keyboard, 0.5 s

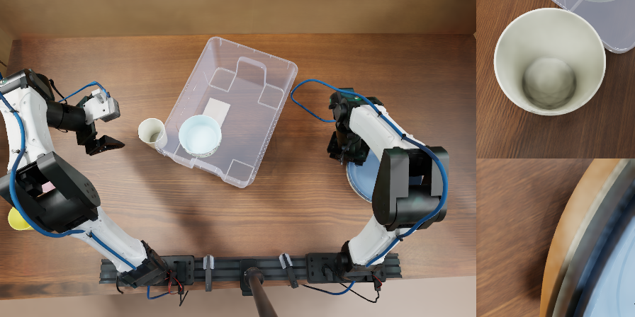R 314 855 266, 31 94 -17, 85 -35 -39, 45. L -316 738 317, 58 80 15, 31 -5 -95, 98. Camera 898, 0 95 30, 100 0 0

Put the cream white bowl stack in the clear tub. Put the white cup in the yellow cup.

R> x1 L> d2 f13 w2 e2 l2
